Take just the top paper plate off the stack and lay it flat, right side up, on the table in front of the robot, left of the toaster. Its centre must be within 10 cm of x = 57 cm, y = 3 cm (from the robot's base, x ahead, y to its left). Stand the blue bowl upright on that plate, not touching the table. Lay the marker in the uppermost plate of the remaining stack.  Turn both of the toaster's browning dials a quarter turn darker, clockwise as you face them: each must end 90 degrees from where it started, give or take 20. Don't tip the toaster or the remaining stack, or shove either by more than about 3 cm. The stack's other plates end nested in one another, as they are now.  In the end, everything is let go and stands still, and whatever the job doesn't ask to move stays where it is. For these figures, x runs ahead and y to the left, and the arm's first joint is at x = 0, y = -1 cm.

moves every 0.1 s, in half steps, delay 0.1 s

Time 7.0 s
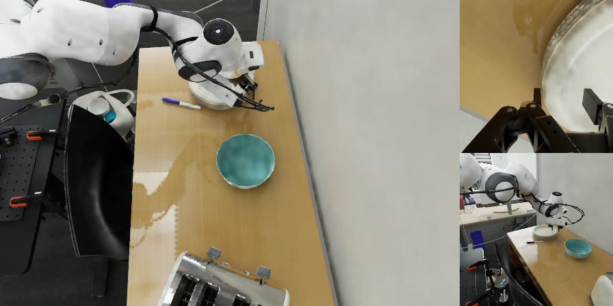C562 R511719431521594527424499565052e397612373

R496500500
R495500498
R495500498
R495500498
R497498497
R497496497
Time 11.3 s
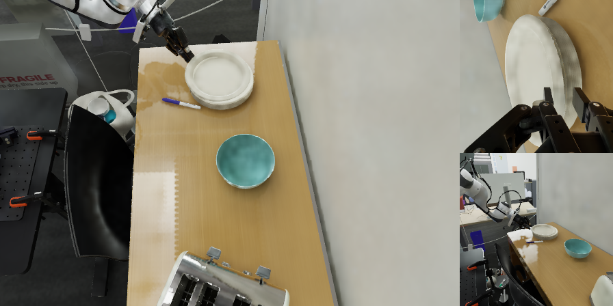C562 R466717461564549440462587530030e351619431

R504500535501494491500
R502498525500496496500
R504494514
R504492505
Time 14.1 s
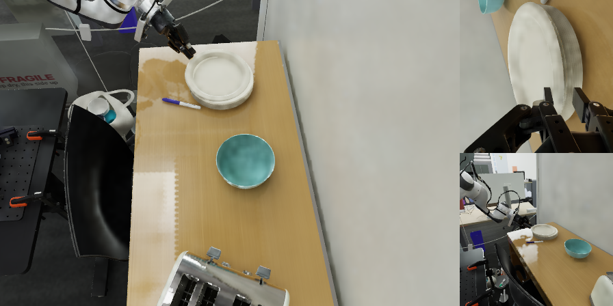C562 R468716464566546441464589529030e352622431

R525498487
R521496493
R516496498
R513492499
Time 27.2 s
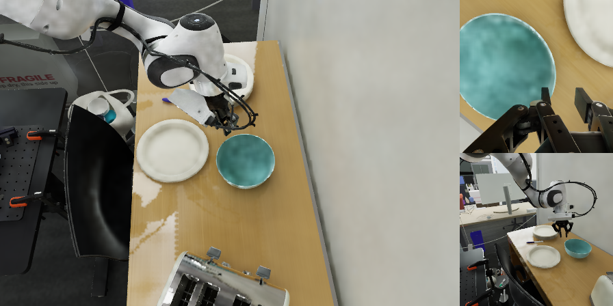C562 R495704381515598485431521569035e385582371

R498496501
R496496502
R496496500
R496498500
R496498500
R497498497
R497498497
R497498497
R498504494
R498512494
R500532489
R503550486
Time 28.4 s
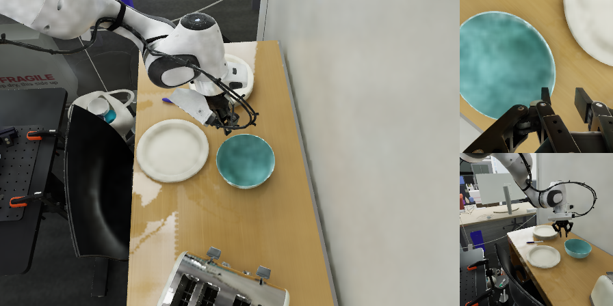C562 R496704381514598485431521569035e385582371

R506564484
R513566484
R521560487
R525542492502500495500
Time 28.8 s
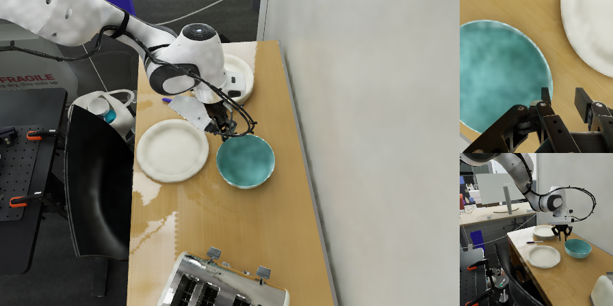C562 R494711379512598484431520569035e387585371

R528534495504500494500
R529528497503500492500
R527528497503500492500
R524530496501500493500
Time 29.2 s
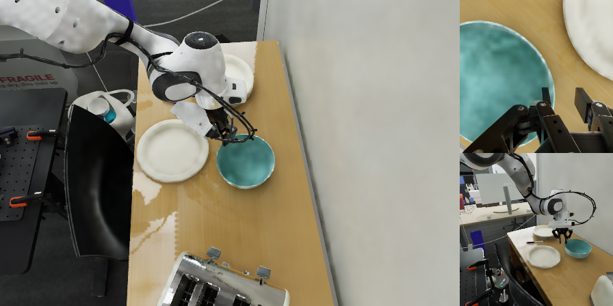C562 R494715379512598484431520570035e389588371

R524530496502500495500
R524528496502500495500
R526528495501500493500
R524524496501500493500
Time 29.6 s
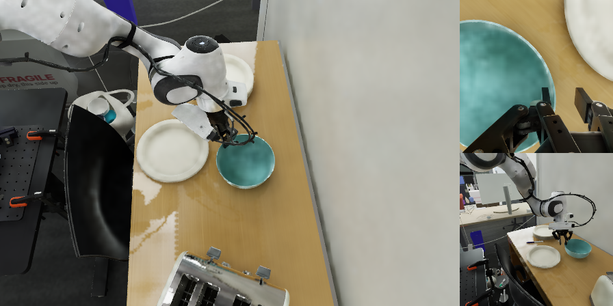C562 R494718378512598484431520570035e389589371

R523518497503500492500
R523514497503500492500
R521510498502500495500
R521510498502500495500
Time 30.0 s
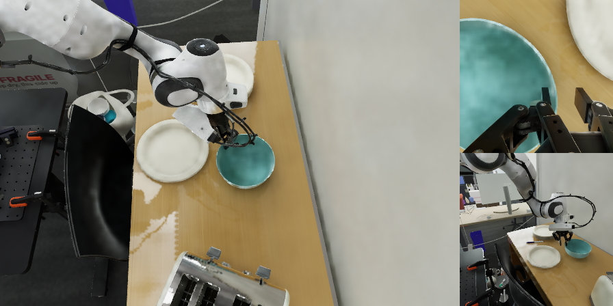C562 R495719378512598484431520570035e390591371

R519510499502500495500
R516512498502500495465
R512510497503500497465
R506506500501500497468
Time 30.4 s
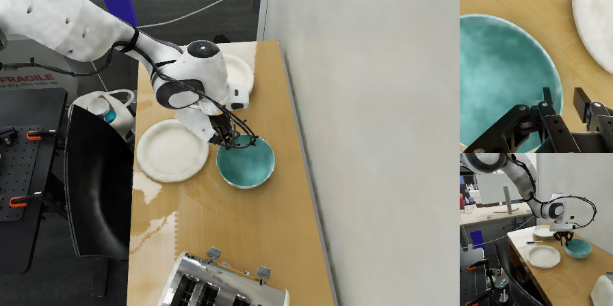C562 R497720378514598484432521570027e391592371

R503500503500498500479
R500498504500498500489
R498496505
R497496503
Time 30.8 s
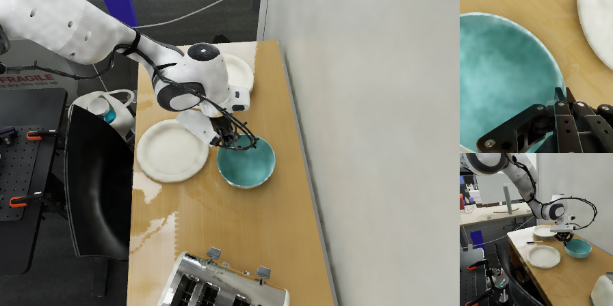C562 R498721378515598485432521570004e391593371

R496496502
R497496499
R497496499
R497496497
R497496497
R497496497
R497496497
R497496497
R497496497
R497498497
R497498497
R497498497
R496500500
R496500500
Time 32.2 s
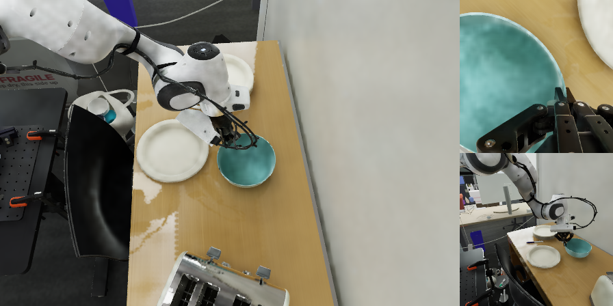C562 R498721378515598485431521569004e391592371

R496500500
R496500500
R496500500
R496500500
R494490500
R493478503
R487452505500502500496
R480430510500504500496
R458420520500514500496
R436420529501524502496
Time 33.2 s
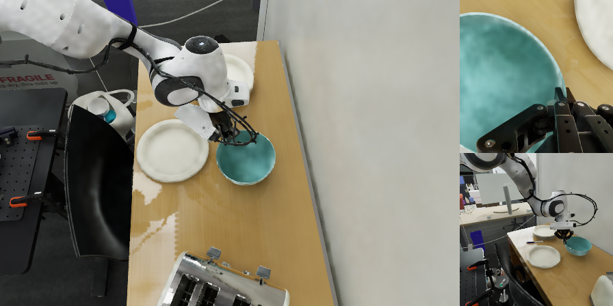C562 R497715378515598485432521570004e389588371

R414438538501536502496
R403458543498542501496
R411476535498540501496
R412488533497542499496
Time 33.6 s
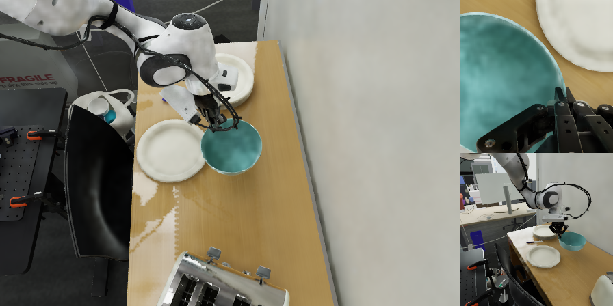C562 R487706384512598484442520579004e382579373

R411492531497544499496
R422494526499542498496
R421496529499542498496
R420498531498546496496
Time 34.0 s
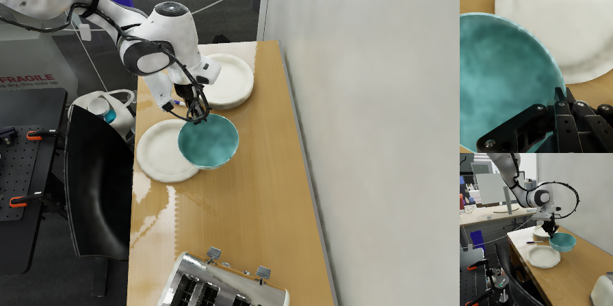C562 R474705390508598481457520588004e376573377

R428498530498542496496
R425510534499542498496
R430516534501542497496
R442518527501536497496
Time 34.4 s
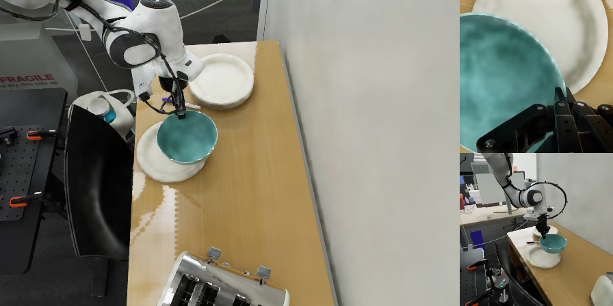C562 R462707395504598479475521594004e372570380

R458528520500530496496
R476532515502524495496
R490534513502518495496
R500532511504514494496
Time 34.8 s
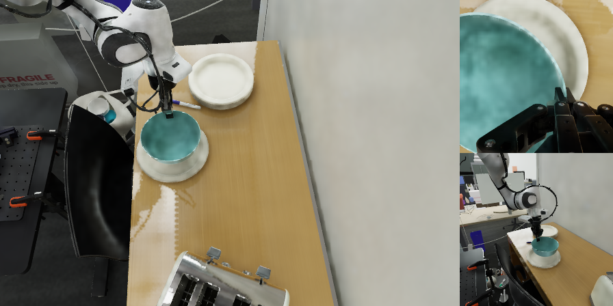C562 R454711397500597478486522597004e370569383

R510532509503512492496
R516534508503510492496
R519534509501508493496
R522532510501506493496
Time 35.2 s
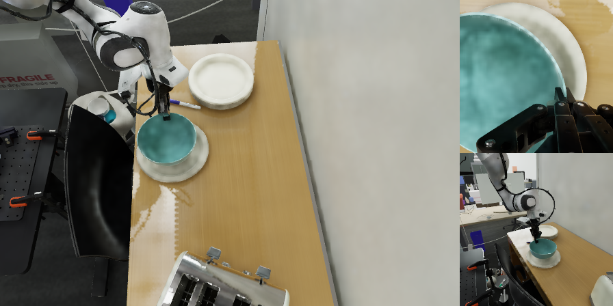C562 R451714397499598478489522597004e370570383

R524532510501506493496
R526526511501506493496
R525524509501506493496
R528522510501506493496
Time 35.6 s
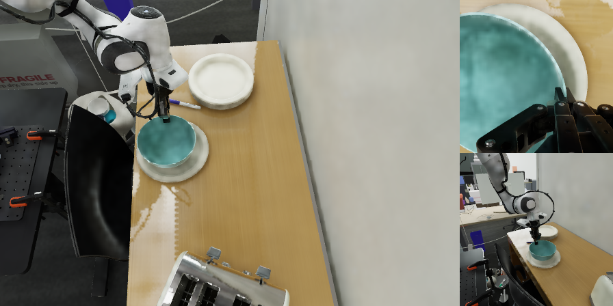C562 R451717397499598478489522597004e371571384

R528518510503506492496
R529516512503506492496
R528514510501506493496
R528512510501506493496
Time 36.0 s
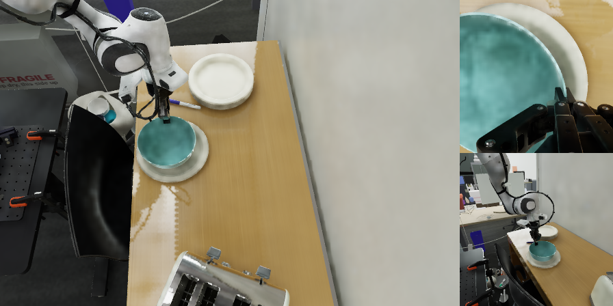C562 R451718397499598478489522597004e372572384

R528512510501506493527
R528512510501506493527
R525510509502504495525
R518510508501504497514
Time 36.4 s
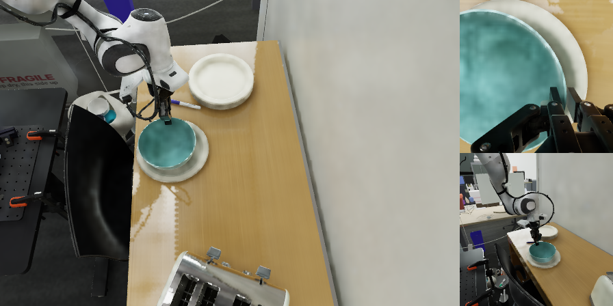C562 R452718398501598479491521597020e372572385

R512506504499502498505
R507504501
hold
hold
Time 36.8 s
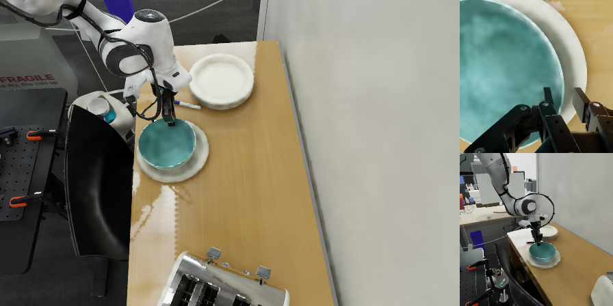C562 R455720398501598479492521597030e373574386

R497496499
R497496497
R497496499
R497496499
R496496500
R496496500
R496496500
R496496500
R496496500
R496496500
R496496500
R496496500
R495498498
R495498498
